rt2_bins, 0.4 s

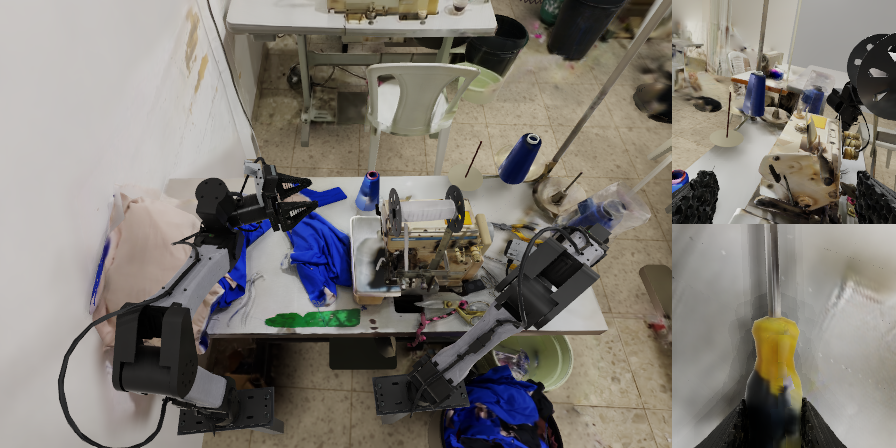R 267 -560 17, 28 6 -96, 81 -54 20, 25. L 354 -7 325, 18 -98 5, -97 -17 16, 66. Camera -101 -34 946, 52 -3 -85, -9 -100 -2

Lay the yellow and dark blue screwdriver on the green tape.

0 128 128 128 128 128 128 255 101 134 154 105 129 124 78
